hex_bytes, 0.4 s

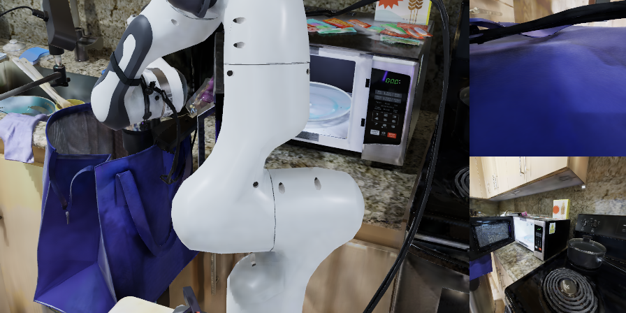R -190 742 1187, 0 100 -1, -40 -1 -92, 30. Camera 764, 1 48 88, 100 -1 0

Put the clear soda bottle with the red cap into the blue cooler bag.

7FC7FC80D7F88037FAFFC
